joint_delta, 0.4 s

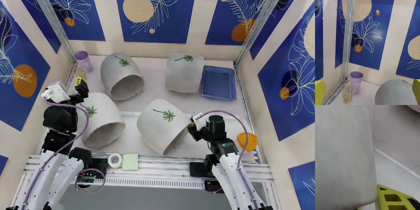R joints 12 27 16 -31 -20 -16, 195 -207 110, 62 48 -62, 61 -79 0, 10. L joints -11 24 31 3 -26 -4, 246 330 373, 95 25 16, 23 -96 17, 93. Camera -180 -42 930, 51 1 -86, 3 -100 1

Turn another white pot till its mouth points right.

R447680580529421384490
